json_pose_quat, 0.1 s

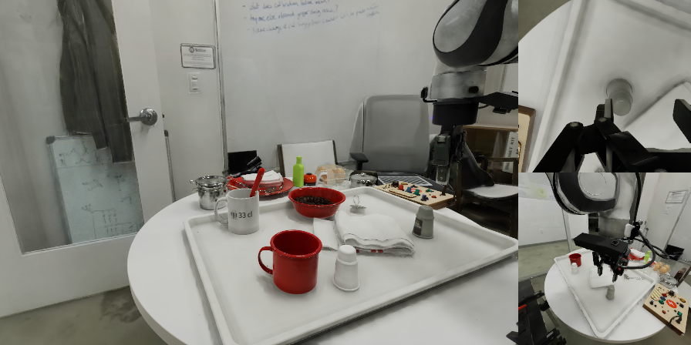R 428 -135 160, -4 -1 -100, -23 97 0, 57. Camera 134 490 327, 85 -46 -26, -48 -88 -2
{"arm": {"position": [0.428, -0.135, 0.160], "rotation": [0.022, 0.113, -0.993, 0.004], "gripper": 0.057}}

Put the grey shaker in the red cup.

{"arm": {"position": [0.449, -0.136, 0.150], "rotation": [0.009, 0.123, -0.992, 0.000], "gripper": 0.056}}
